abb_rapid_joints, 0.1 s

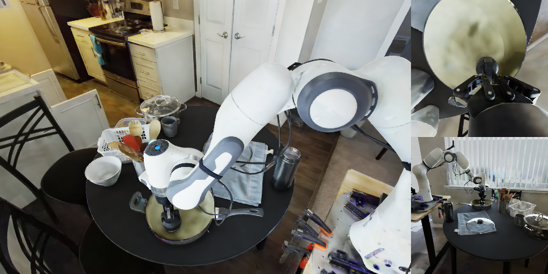R joints 16 51 14 -95 -16 144 -15, 591 319 85, -1 1 -100, -79 61 1, 20. Camera 204 552 830, 50 -58 -65, -76 -65 -1
MoveAbsJ [15.8,51.3,13.6,-94.6,-15.9,144.5,-14.8], vmax, fine, tool0;
g_MoveTo 19.7;

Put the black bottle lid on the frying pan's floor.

MoveAbsJ [16.8,52.5,12.9,-93.3,-16.9,144.2,-13.0], vmax, fine, tool0;
g_MoveTo 48.6;
